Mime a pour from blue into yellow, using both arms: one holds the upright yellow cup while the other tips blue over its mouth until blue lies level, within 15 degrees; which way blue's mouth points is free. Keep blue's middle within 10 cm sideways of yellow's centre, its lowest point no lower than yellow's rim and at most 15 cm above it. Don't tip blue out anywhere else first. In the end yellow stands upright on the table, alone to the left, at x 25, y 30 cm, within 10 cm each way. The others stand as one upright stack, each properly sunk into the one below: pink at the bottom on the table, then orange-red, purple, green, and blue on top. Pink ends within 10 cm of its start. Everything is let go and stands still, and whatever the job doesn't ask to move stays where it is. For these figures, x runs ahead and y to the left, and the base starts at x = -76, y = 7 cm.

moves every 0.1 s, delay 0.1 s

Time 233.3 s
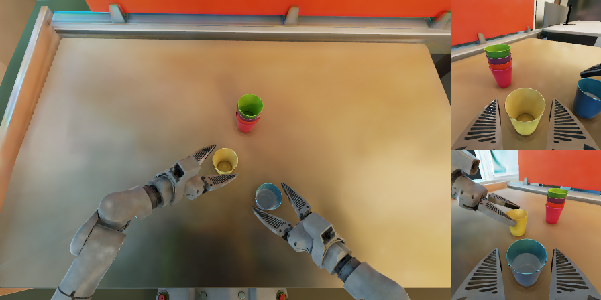C569 R535681284447550568579500561102e580634141 L505681311568551552561500421103e413625189 E500536

R499503502 L502500502
R499502502 L502500502
R499502502 L502501502
R500503502 L502501502
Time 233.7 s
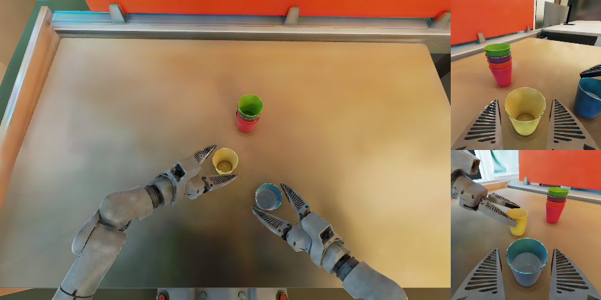C569 R535682284447550568579500561102e580634141 L506682311568551552561500421103e413626189 E500536

R500503502 L502501502
R499502502 L502501502
R499502502 L502501502
R499501502 L502499501
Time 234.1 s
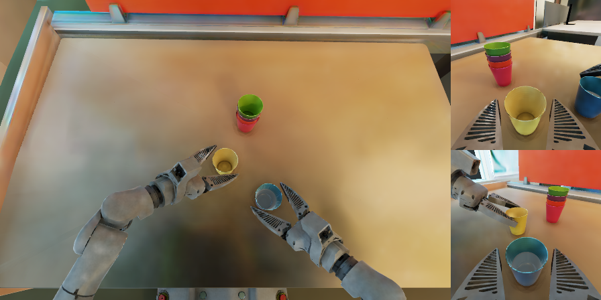C569 R535682284447550568579500561102e580634141 L506683311568551552561500421103e413626189 E500536

L502498501
L502498501
L502498501
L502499501
hold
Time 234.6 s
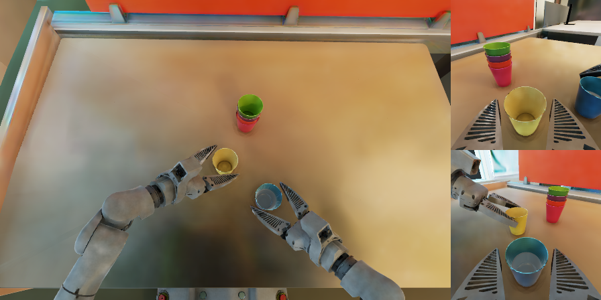C569 R534683284447550569579500561102e580634141 L506683311568551553561500421103e414626189 E500536

hold
hold
hold
R500500500500500500467
R500500499500500500467
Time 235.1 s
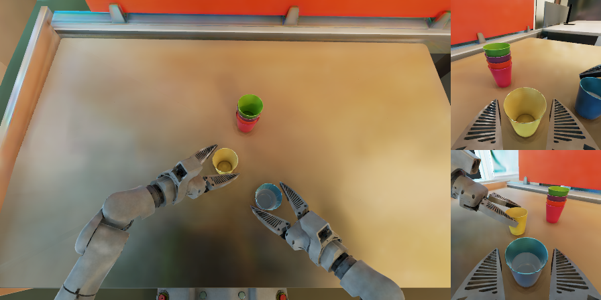C569 R534683285447550569579500561093e580634142 L506683311568551553561500421103e414626190 E500536

R500499499500500500486
R500499499500500500487
R499486500500500500487
R499474501
R489465512500499500490
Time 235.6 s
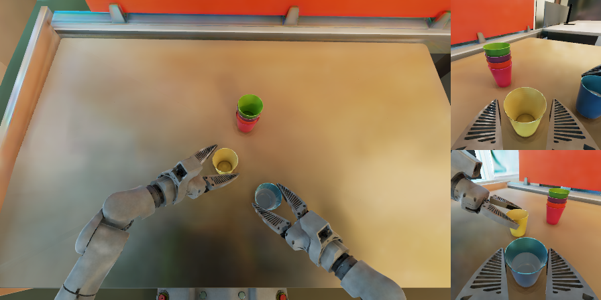C569 R534680285447550569579500561083e580635143 L506683311568551553561500421103e414626190 E500536

R476460523500497501490
R469457530501497501490
R469458532501497501490
R470458532501497501490
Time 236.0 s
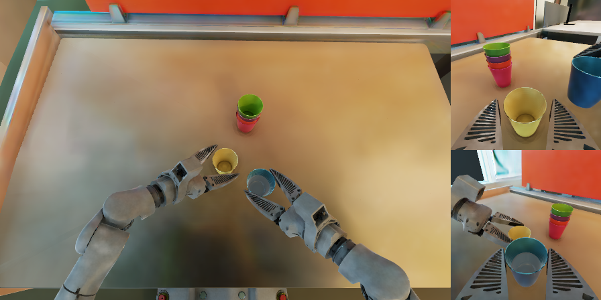C569 R524665294445550566577500564083e579637158 L506683311568551553561500421103e414626190 E500536

R470457533501497501490
R469457533501497501490
R469458533501497501490
R473463528
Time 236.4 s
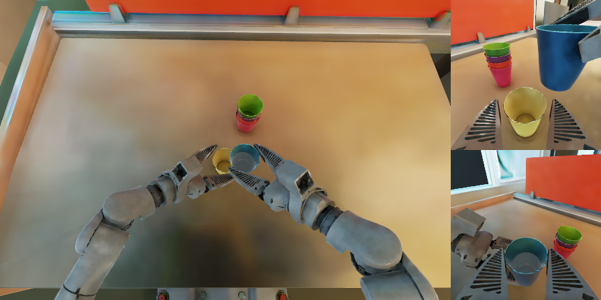C569 R513652305442550565574500567083e576637176 L506683311568551553561500421103e414626190 E500536

R477467524501498500490
R486481513
R496491505
hold
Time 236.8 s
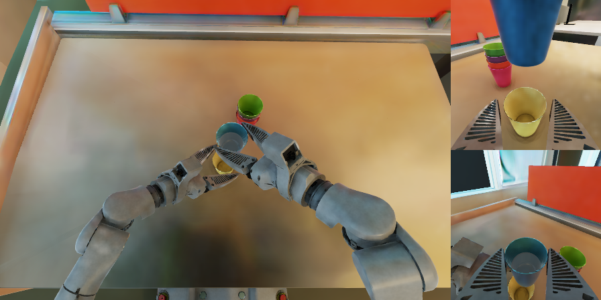C569 R506642313441549564573498568083e572635190 L506683311568551553561500421103e414626190 E500536

R498500499
R498500499
hold
hold
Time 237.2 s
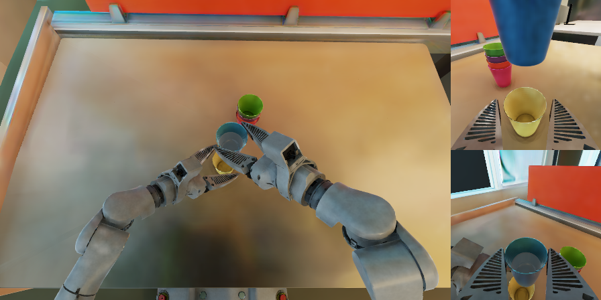C569 R506641313441549564573499568083e572634191 L506683311568551553561500421103e414626190 E500536

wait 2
L500499500500500500467
L500499500500500500467
L500499500500500500485
L500498500500500500487
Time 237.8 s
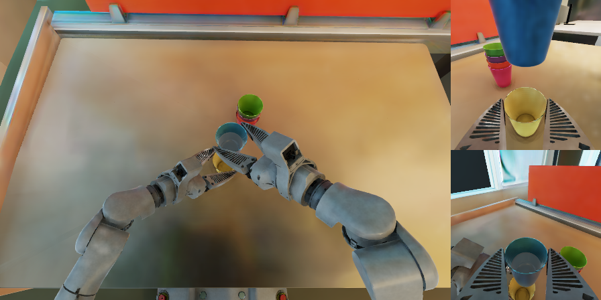C569 R505642313441549564573499568083e572634191 L506683311568551553561500421084e414626190 E500536

L500486500500500500487
L499476500500500500487
L498468499
L499465498
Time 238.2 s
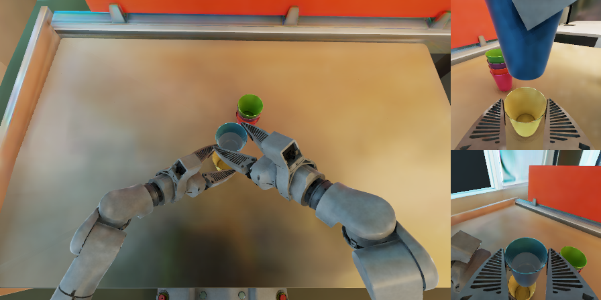C569 R505642313441549564573499568083e572634191 L506677312568551553561501421084e413625190 E500536

L500478498
L500492499
hold
hold
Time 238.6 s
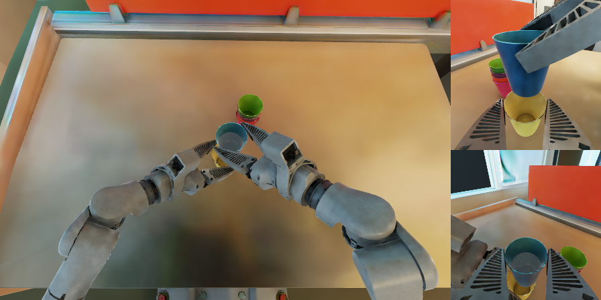C569 R505642313441549564573499568083e573634190 L506670312568551553561501421084e411624190 E500536

hold
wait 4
R500499500506495494490
R500499500512490487490
R506498504520485479490
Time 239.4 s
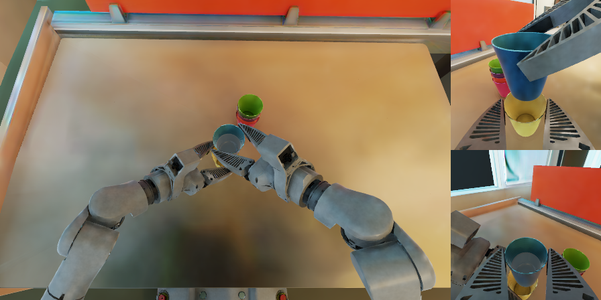C569 R504642312440550562569492572083e577633190 L506670311568551553561501421084e411624190 E500536

R507496504525481475490
R508496504526480474490
R507497505526481473490
R506496505526480473490
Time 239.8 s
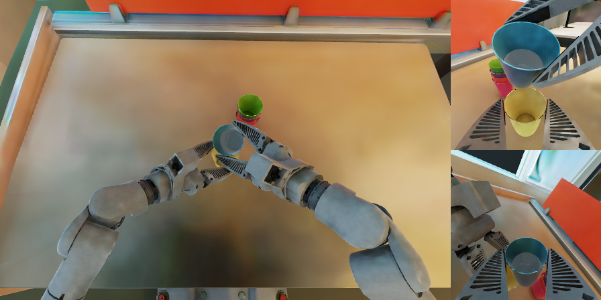C569 R504643312439549562538449577083e595627190 L506669311568551553561501421084e411624190 E500536

R506495504526480473490
R506495504526480473490
R504495503526479474490
R504495504526479474490
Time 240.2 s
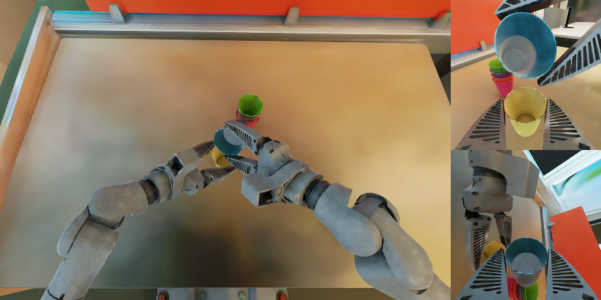C569 R505643312440550562491418557083e607618192 L506669311568551553561501421084e411624190 E500536

R503495504526480474490
R502494504522483478490
R502494503518486483490
R502495502510493491490
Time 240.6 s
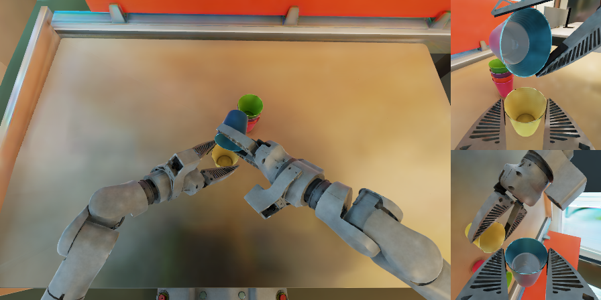C569 R505643312440550562452415522083e613611195 L506669311568551553561501421084e411624190 E500536

R501498501503498497490
R500498501
R500498501
hold
hold
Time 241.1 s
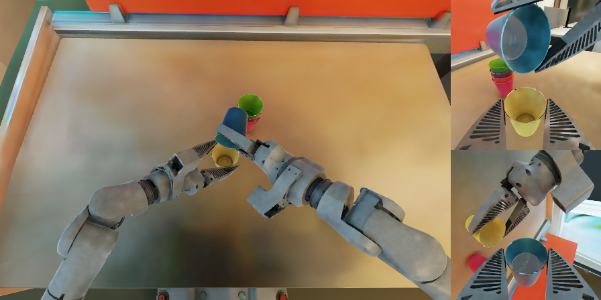C569 R506642313440549563448416516083e614610196 L506669311568551553561501421084e411624190 E500536

R500499500493506507490
R500499500486512515490
R500499500478519524490
R500501499472523529490
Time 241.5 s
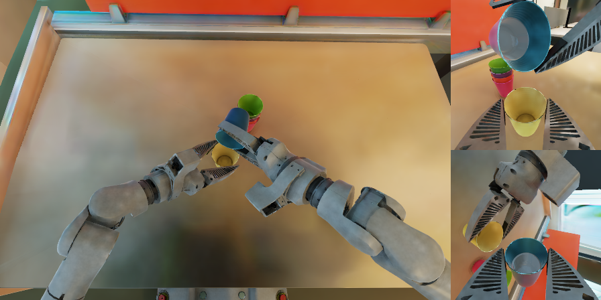C569 R506641313440549563463413533083e612613195 L506669311568551553561501421084e411624190 E500536

R499503497471524531490
R498503496471524531490
R497505496470524531490
R496504496470524532490
